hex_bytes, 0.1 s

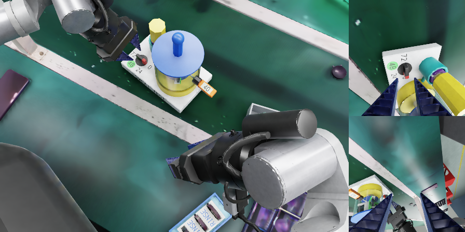R 13 642 132, -45 88 17, -79 -30 -54, 55. L -112 800 451, 32 94 13, 62 -31 72, 32. Camera 869, 0 95 32, 100 0 0

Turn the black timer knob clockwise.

8008008008008008007567F57FF8528017F07FDC51
